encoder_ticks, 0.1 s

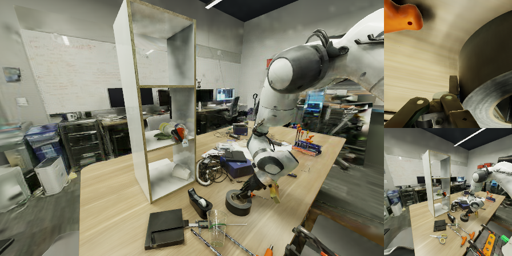R joints -13 50 -14 -117 109 142 -149, 517 -197 34, 52 25 -82, -43 90 1, 31. Camera 162 370 601, 78 -55 -28, -58 -82 -1
1906,2618,1893,712,3288,3660,350,31

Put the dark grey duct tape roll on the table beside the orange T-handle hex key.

1908,2614,1886,696,3292,3662,333,0
